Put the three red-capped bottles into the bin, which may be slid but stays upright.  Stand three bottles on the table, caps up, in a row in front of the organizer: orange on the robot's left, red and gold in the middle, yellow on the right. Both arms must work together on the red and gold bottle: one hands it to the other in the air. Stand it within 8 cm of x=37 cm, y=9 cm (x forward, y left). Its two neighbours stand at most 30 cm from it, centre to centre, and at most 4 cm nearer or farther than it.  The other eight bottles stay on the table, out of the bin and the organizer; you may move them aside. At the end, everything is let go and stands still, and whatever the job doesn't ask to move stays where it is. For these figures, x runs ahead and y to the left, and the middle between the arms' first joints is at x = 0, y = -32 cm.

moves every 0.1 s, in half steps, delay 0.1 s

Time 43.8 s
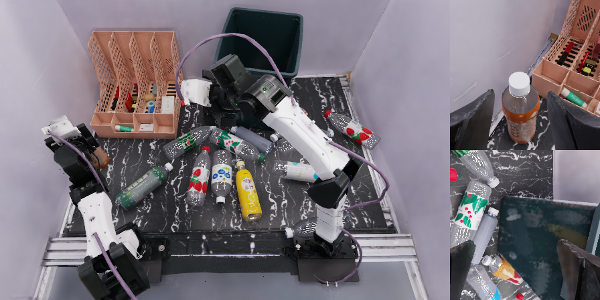C560 R494658380454571554502440580085 L380670367448497585585502552055

R490552436514468452500
R491550435514468452500
R494548435513470453500
R496548436513470453500
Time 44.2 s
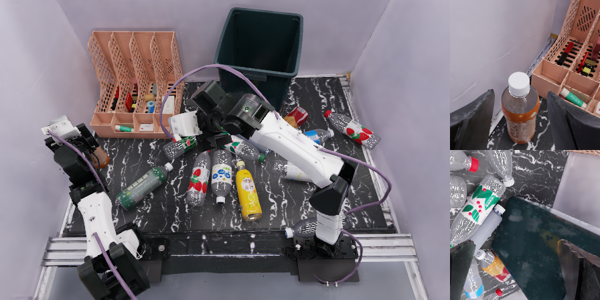C560 R488666370459577550475438574085 L380670367448496585585502552055

R510534456510480465500
R513538456510480462500
R511542452510478459500
R514530463508484466500
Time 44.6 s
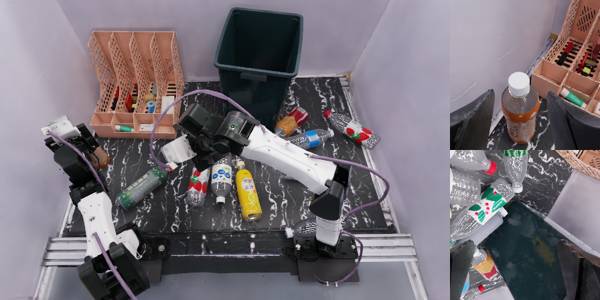C560 R484672362464580548455440566085 L380670367448496585585502552055

R508540452508478463500
R508550449510476459500
R514548463507482462500
R510550456508480460500
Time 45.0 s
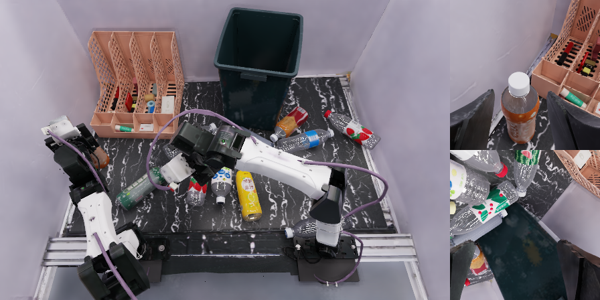C560 R482677354469582547440444557085 L380670367448496585585502552055

R507554453508476458500
R511554463508482460500
R508568458507478456500
R507578456508478452500
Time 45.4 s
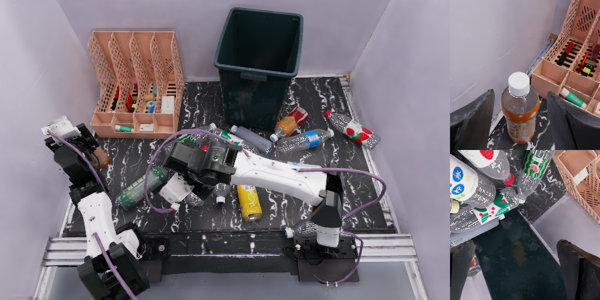C560 R478680345471583547427449545085 L380670367448496585585502552055

R510572467508482455500
R508580460508478452500
R510582459510476450500
R515572467510480456500
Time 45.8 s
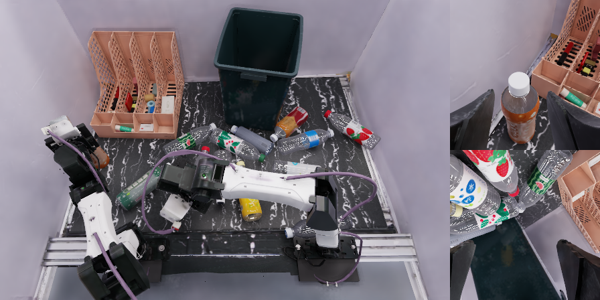C560 R476688339476585547416458534085 L380670367448496585585502552055

R513582467511480455500
R511588469511478455500
R513578479513482459500
R508582486511484463500
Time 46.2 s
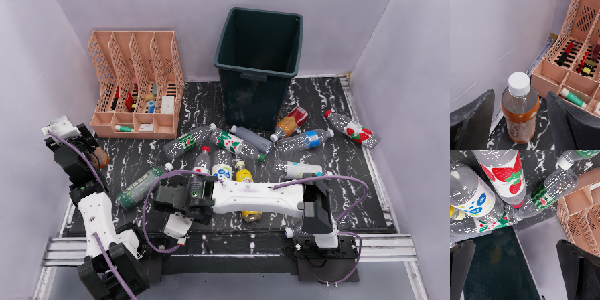C560 R474697332483587547407470522085 L380670367448496585585502552055

R507574496510488470500
R507566504508492475500
R507562507507494479500
R509556508507496482500
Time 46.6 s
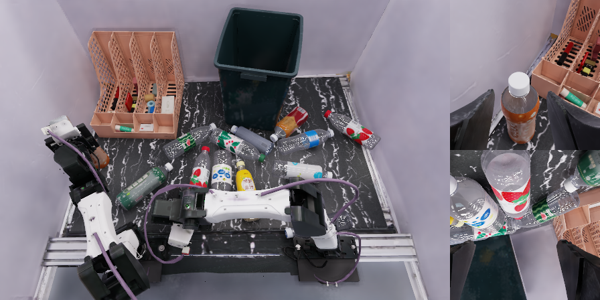C560 R473704331486587548404476517085 L380670367448496585585502552055

R510550510507496482500
R511546508506498483500
R511544511506498483500
R516544513506500483500
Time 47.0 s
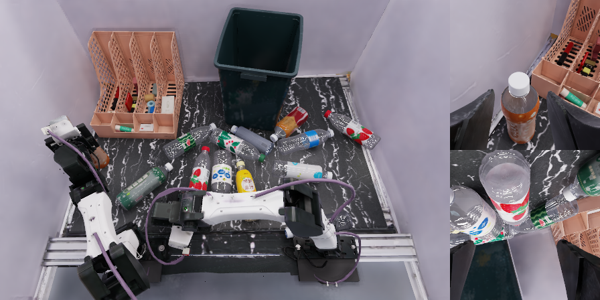C560 R472708331486586548404476515085 L380670367448496585585502552055

R517544514506500483500
R517544514506502483500
R518538513506502483500
R520532511506502483500
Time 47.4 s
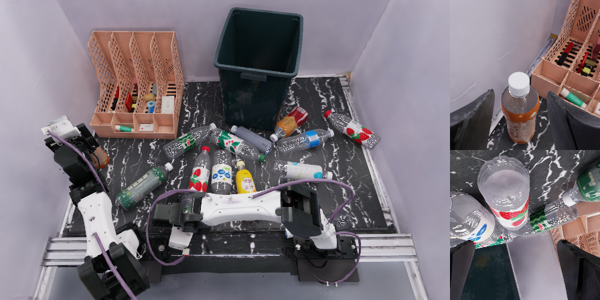C560 R471711331485586548404476515085 L380670367448496585585502552055

R523528511506502483500
R523526511504502482500
R523526511504502482500
R524526510504502482500
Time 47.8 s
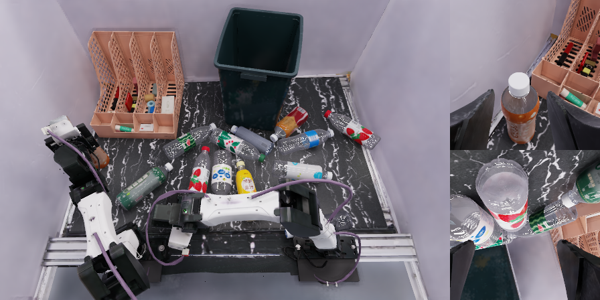C560 R471711331485586549404475515085 L380670367448496585585502552055

R523522508504500484500
R521514507503500486500
R517504506501500490500
R510500504
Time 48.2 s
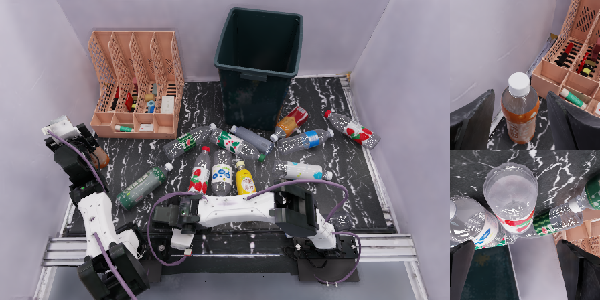C560 R473714332491586550403481514085 L380670367448496585585502552055

R506500503
hold
R497498503
R497498503
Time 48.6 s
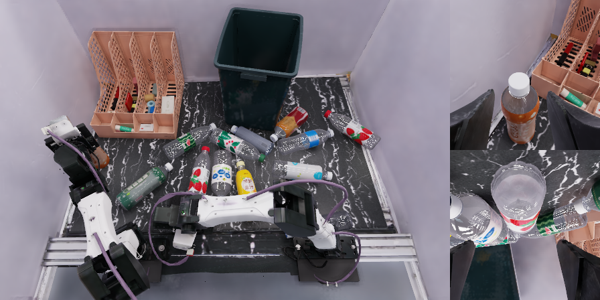C560 R474714332493586550402484514085 L380670367448496585585502552055

R496498501
R494498500
R496498499
R496498499
R496498499
R496498499
R492516503
R487536510
R484554513500502503500
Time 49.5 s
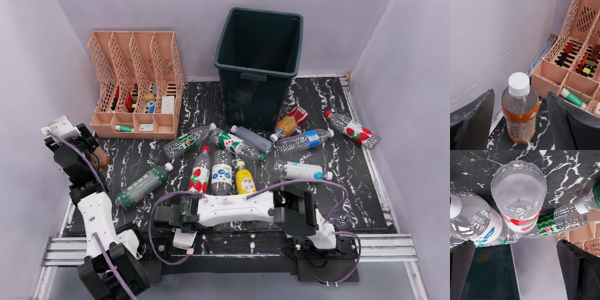C560 R474715332493586550402484514085 L380670367448496585585502552055

R486564517
R492558514
R493550510
R492538509
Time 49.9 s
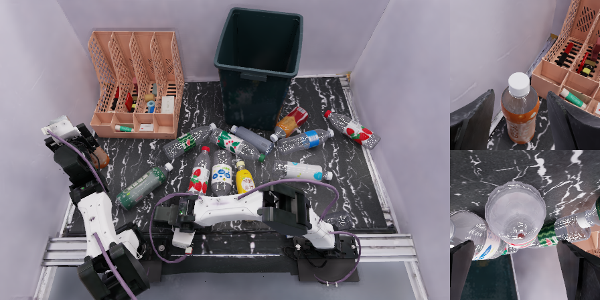C560 R472723335494586551403484515085 L380670367448496585585502552055

R493534507
R497532506
R500530506
R501528504
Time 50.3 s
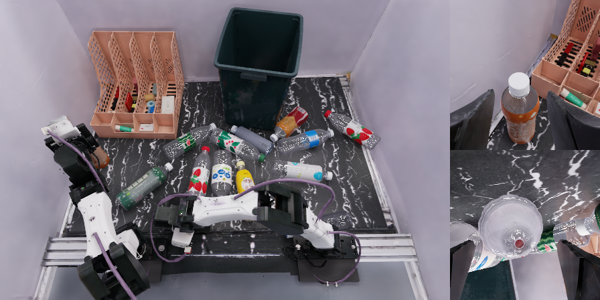C560 R471727336493586551403482515085 L380670367448496585585502552055

R501528504
R501530504
R503528503
R504522501
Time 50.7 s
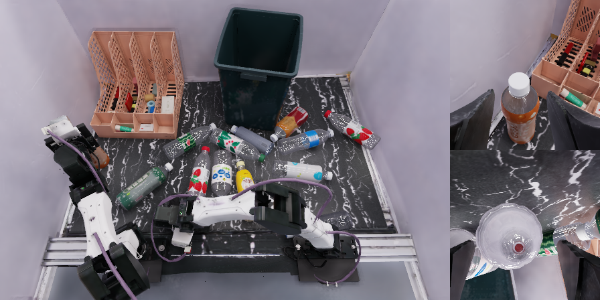C560 R470729336492586551403482515085 L380670367448496585585502552055

R504516501
R506512500
R506512500
R506512500
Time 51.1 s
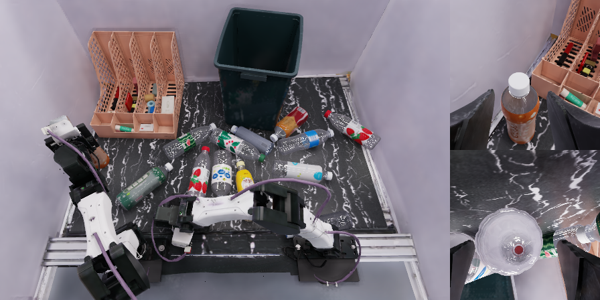C560 R470730337492586551403482515085 L380670367448496585585502552055

R506510500
R503506500
hold
hold
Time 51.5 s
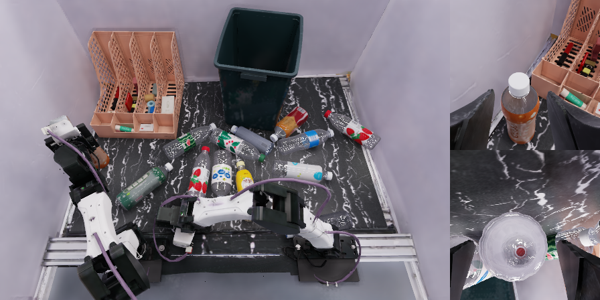C560 R471731337493586551403483515085 L380670367448496585585502552055

hold
R501500499500500500460
R501500499500500500460
R499500499500500500460
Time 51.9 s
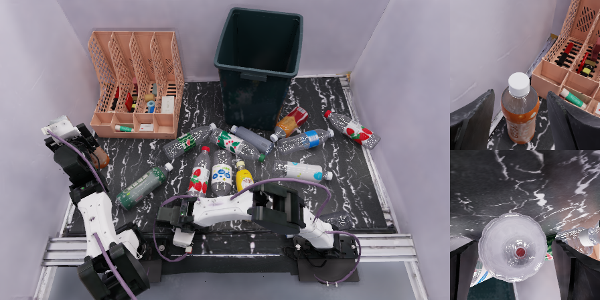C560 R471731337492586551403482515064 L380670367448496585585502552055

R499500499500500500460
R499500499500500500460
R499500499500500500460
R500486497
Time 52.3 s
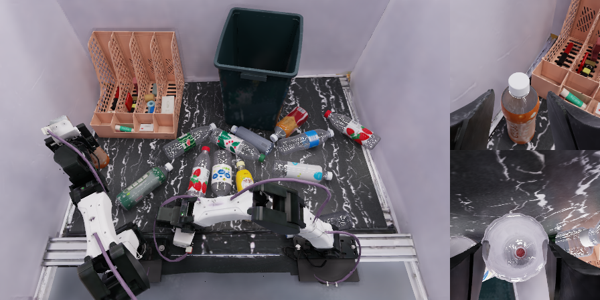C560 R471731337492586551403482515054 L380670367448496585585502552055

R501472496
R504440493
R507410487
R506388486
R501372484500500506490
R501390487500500508490
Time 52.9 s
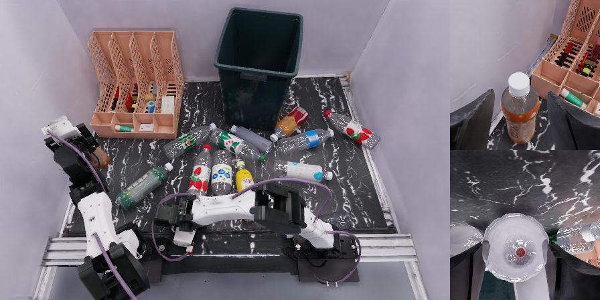C560 R472724337495586551402486515055 L380670367448496585585502552055

R504420487500500508490
R507448487
R504462487
R501464487
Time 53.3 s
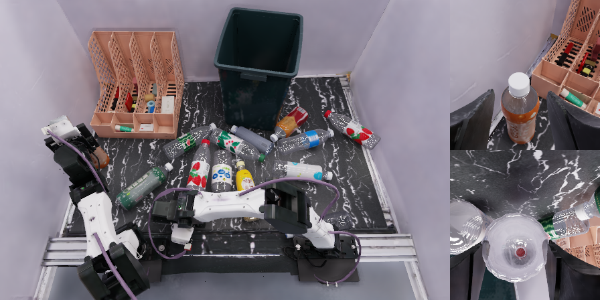C560 R472719337494586551402485515055 L380670367448496585585502552055

R501464487
R499466490500502506490
R497470494500502506490
R496480499
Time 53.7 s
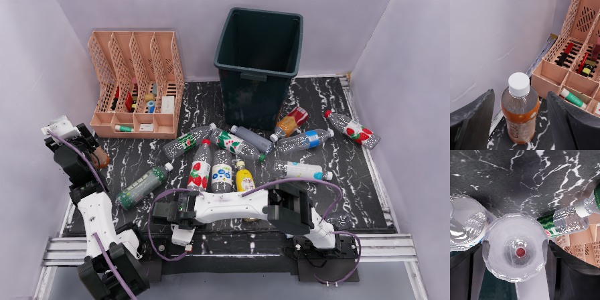C560 R472715335493586551403484515055 L380670367448496585585502552055

R497494500
hold
hold
hold
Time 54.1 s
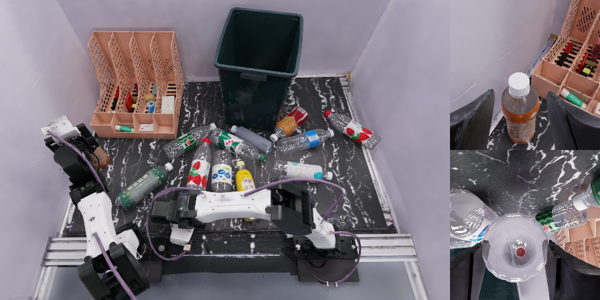C560 R472714335493586551403483516055 L380670367448496585585502552055

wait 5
R499504501
R499504501
R509468514506496503490
R518434530511494506490
R530392544518492507490
R543360554525490508490
R557348565530492507490
R565352568531494503490
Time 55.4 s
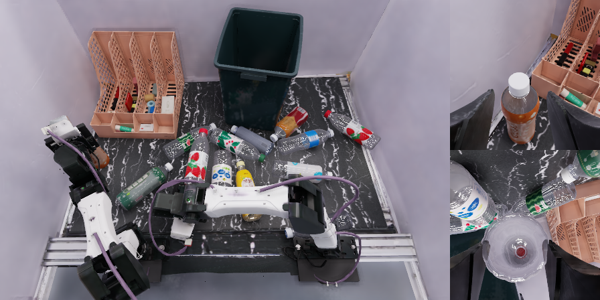C560 R473699338484582555404474511055 L380670367448496585585502552055

R568362565530496498490
R567366561528498497490
R565362559527500498490
R567354558525502503490
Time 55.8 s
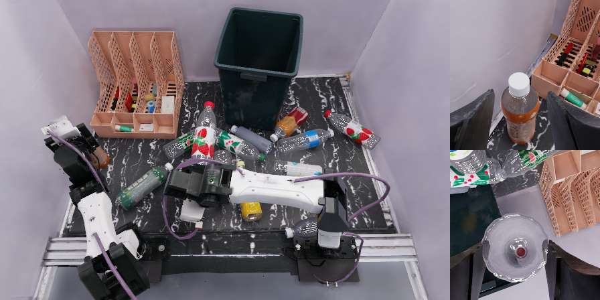C560 R481678346480575563405469506055 L380670367448496585585502552055

R575354561523506503490
R581358563518508504490
R586368569513512504490
R589380572509514506490
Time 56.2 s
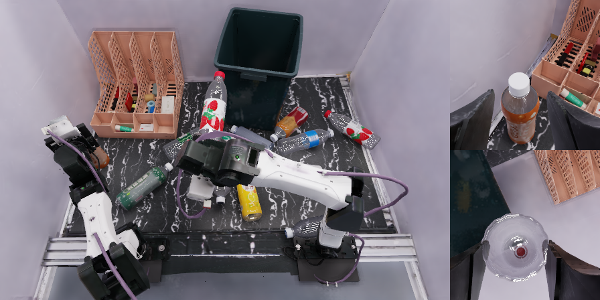C560 R491653355476567570408460507054 L380670367448496585585502552055

R595392575504516510490
R594406573500514514490
R584434566497510517490
R574454559494506520490
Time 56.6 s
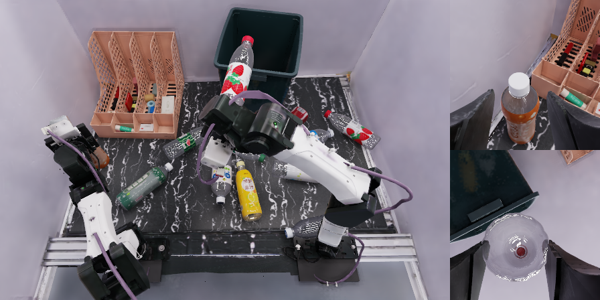C560 R506634367477562575415450516054 L380670367448496585585502552055

R562468551493502521490
R535476532497498517490
R535470532502498527490
R538468538504498535490
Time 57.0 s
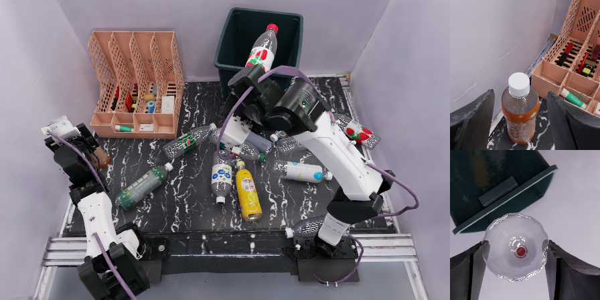C560 R515632374476564573419445522054 L380670367448496585585502552055

R534470539507500535490
R537468551511504542490
R521472552513500549490
R514480557514500557490
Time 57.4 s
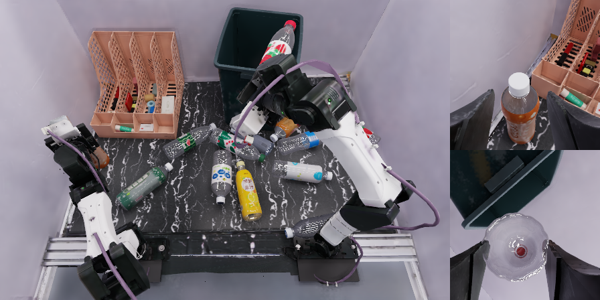C560 R526631378469560574430433525054 L380670367448496585585502552055

R517474562517506562490
R502466555520506565490
R490460552521506566490
R482458552520508568490
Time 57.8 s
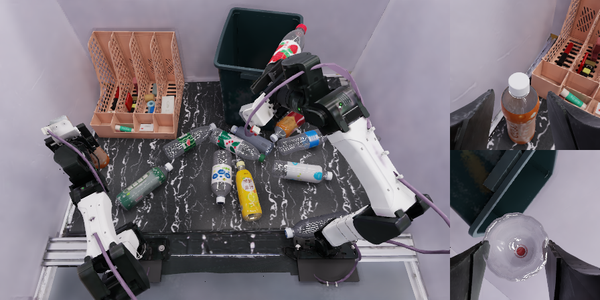C560 R531632384463551577447420527054 L380670367448496585585502552055

R479458555519510569490
R473456555516514569490
R470454555514516568490
R468450555512516568490
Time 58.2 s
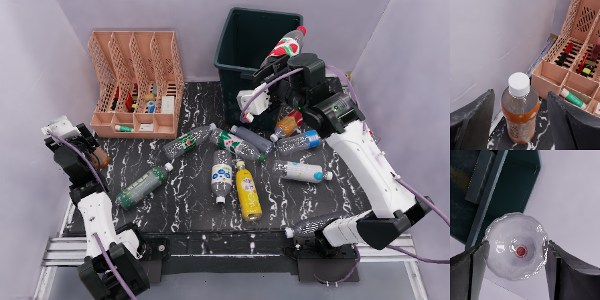C560 R529631390456536582476407527054 L380670367448496585585502552055

R463456560509518568490
R458470568503518565490
R456478575499518564490
R459478578495518562490
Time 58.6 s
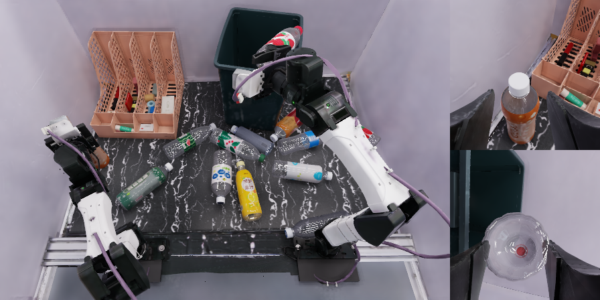C560 R524629397455525586504405530054 L380670367448496585585502552055

R466464576495518565490
R480458576495520565490
R492464576490520564490
R503478579485518561490
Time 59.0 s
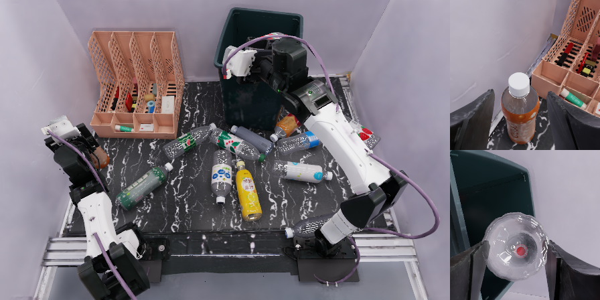C560 R518628406456521587530412536054 L380670367448496585585502552055

R517492585482520558490
R523508585476518555490
R521520583472514554490
R520530582470510552490
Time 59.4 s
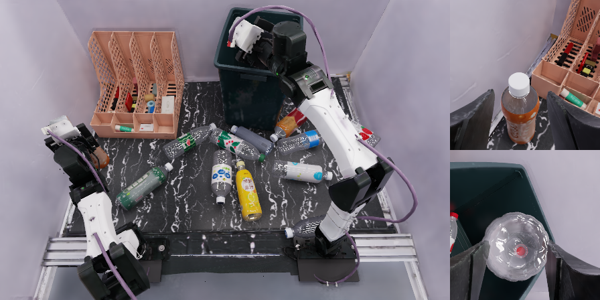C560 R521628416461519590552424539054 L380670367448496585585502552055

R521540583469508551490
R523552582466506551490
R520556582466504551490
R516566578465504550490
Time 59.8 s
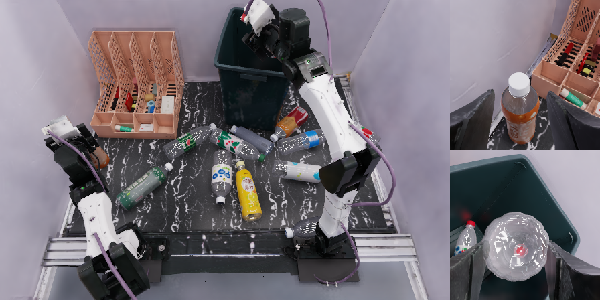C560 R526634428462525589572448546054 L380670367448496585585502552055

R510572575466504548490
R503556554475502537490
R497562551475504534490
R496564550475506531490
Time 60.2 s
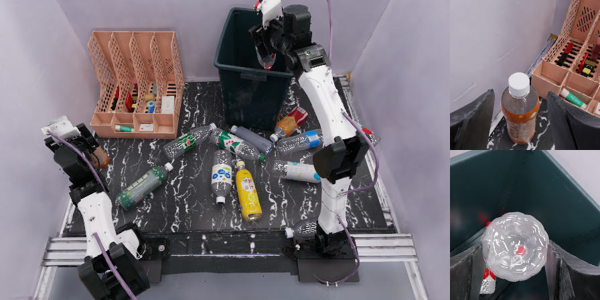C560 R527643436460532586581467549054 L380670367448496585585502552055

R496552547480506528490
R499570547475508528490
R497584545472510528490
R499572541475510526490
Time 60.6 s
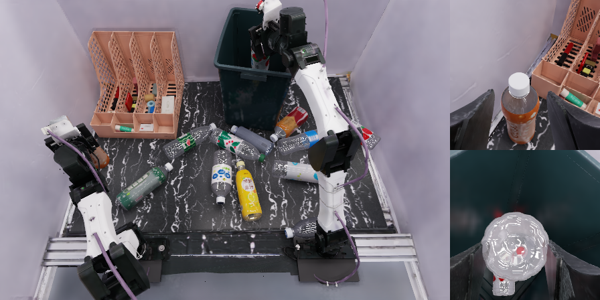C560 R525652440459537583586484549054 L380670367448496585585502552055

R494576537476510524490
R492578531475512523490
R489574525476512521490
R487574521476514521490
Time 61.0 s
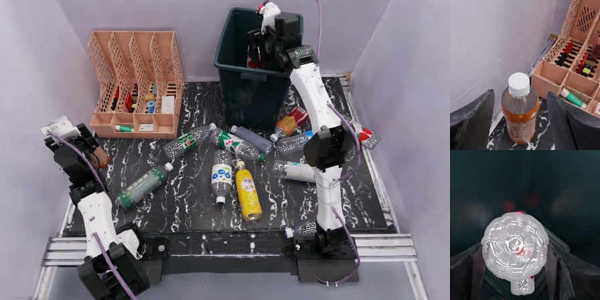C560 R523663443460545580589499546054 L380670367448496585585502552055

R487566518480512517490
R484558513483512514490
R492544514489508511490
R494540514492506506490
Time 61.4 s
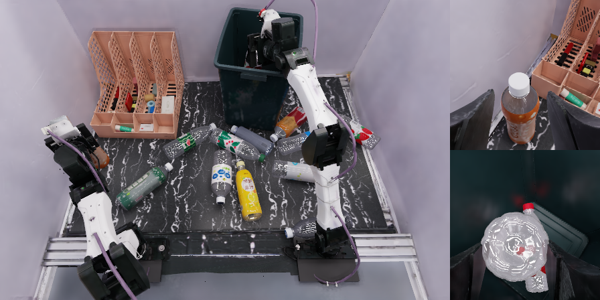C560 R522669443460549577591510540054 L380670367448496585585502552055

R494540514494504503490
R496540516
R496536516497502500534
R496532516497502500534
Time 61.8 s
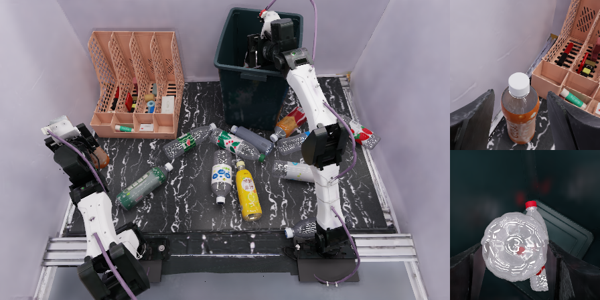C560 R521670443460551577591513539055 L380670367448496585585502552055

R496526516500502500531
R497518514
R499504510
R499490507
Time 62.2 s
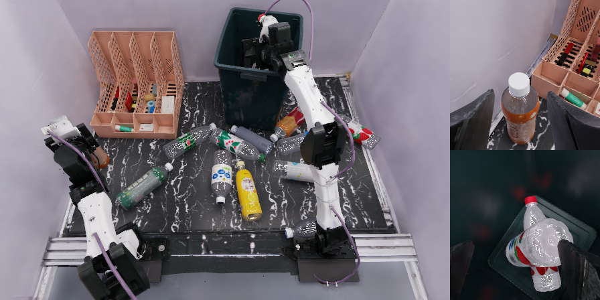C560 R521676444461553576592514537087 L380670367448496585585502552055

R499486504
R500490500
R501494499
R504458496507502501500
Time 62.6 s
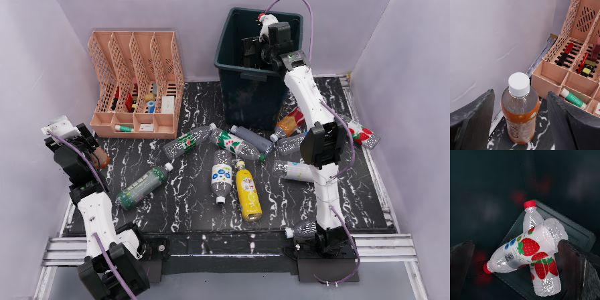C560 R521674445461551577592513538087 L380670367448496585585502552055

R510424493514504506500
R511382480523506506500
R513348467528508506500
R511358466525508506500
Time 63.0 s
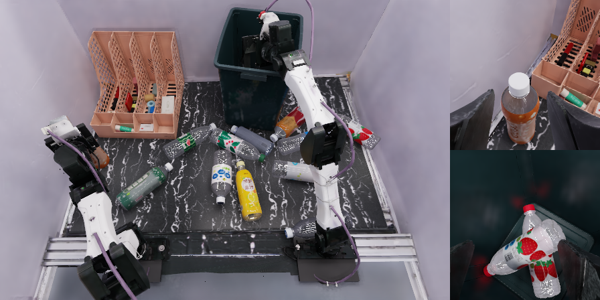C560 R521672446462549579592513536087 L380670367448496585585502552055

R521334439525508503500
R521364439518506501500
R534364421516508496500
R544390411508508491500
